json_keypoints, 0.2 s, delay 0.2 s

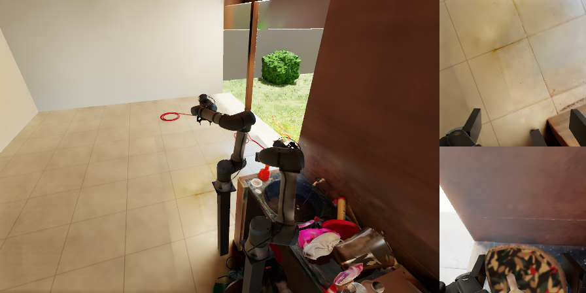R 610 230 187, 73 13 -67, 11 -99 -7, 77. L -8 815 342, 9 25 -96, 93 -37 -1, 88. Camera -475 -993 1208, 28 81 -51, 95 -32 0
{"right": {"points": [522.3, 214.6, 267.2, 604.7, 277.9, 190.2, 615.1, 182.1, 183.2]}, "left": {"points": [-18.3, 784.1, 458.0, 42.5, 794.7, 341.9, -57.5, 834.5, 343.0]}}

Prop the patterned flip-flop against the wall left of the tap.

{"right": {"points": [584.1, 240.9, 209.0, 687.4, 283.8, 157.2, 687.8, 228.7, 143.5]}, "left": {"points": [-18.2, 784.3, 458.1, 42.4, 794.9, 341.9, -57.6, 834.4, 343.1]}}
